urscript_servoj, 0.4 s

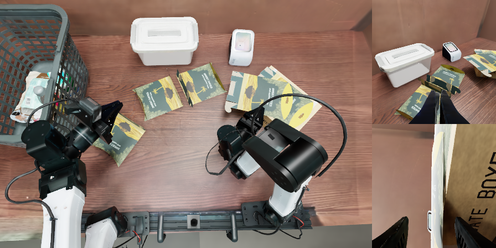R joints 32 114 19 70 77 110, 321 -245 93, 71 -70 -7, -8 2 -100, 47. L joints 17 56 31 9 57 12, 307 189 265, 74 -66 -14, -66 -75 2, 0. Camera 60 29 792, 33 -3 -94, -8 -100 0
servoj([0.5598, 1.9816, 0.3379, 1.2204, 1.3376, 1.9195]) # right
rq_move(135) # right
servoj([0.2922, 0.9775, 0.5427, 0.1642, 0.9992, 0.2034]) # left
rq_move(255) # left

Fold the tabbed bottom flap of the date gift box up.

servoj([0.5509, 1.9857, 0.3523, 1.2629, 1.3299, 1.8960]) # right
rq_move(137) # right
